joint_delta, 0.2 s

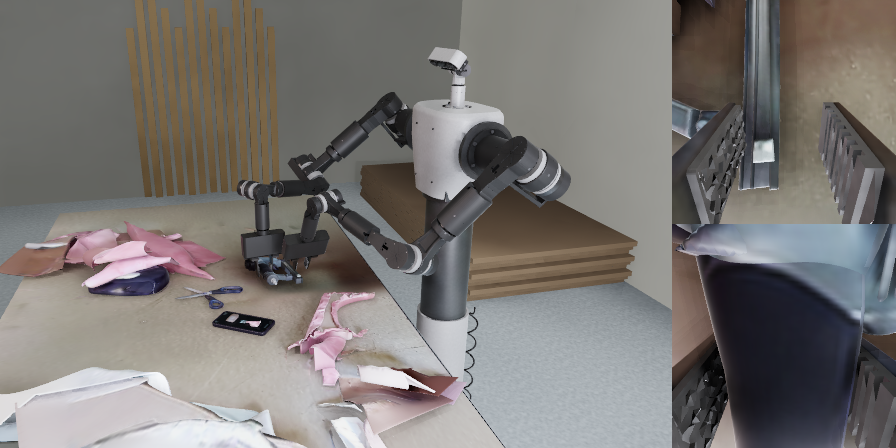R joints -42 79 51 -66 36 100 117, 584 -219 21, 1 1 -100, -100 -7 -1, 40. L joints -124 -110 157 -72 -32 75 16, 476 -141 60, 3 -47 -88, -100 -6 0, 35. Camera 985 1618 874, -32 -88 -34, -94 34 0

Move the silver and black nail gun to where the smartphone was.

R500500500500500500500460 L500500500500500500500487
